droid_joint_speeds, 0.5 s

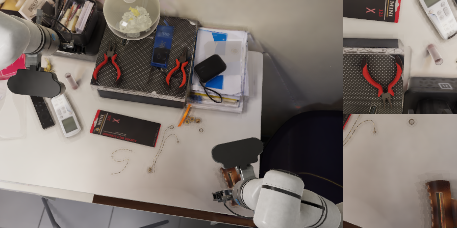R joints 52 107 -104 -122 -126 -127 240, 256 -101 79, 15 7 -99, 35 -94 -1, 58. L joints -61 -60 108 65 107 83 -22, 528 326 210, 47 1 -88, 0 100 1, 44. Camera 121 27 889, 37 5 -93, 13 -99 0

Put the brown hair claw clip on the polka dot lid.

[-0.14, -0.19, -0.10, -0.11, 0.14, 0.12, 0.04, 0.07, 0.00, 0.00, 0.00, 0.00, 0.00, 0.00, 0.00, 0.29]
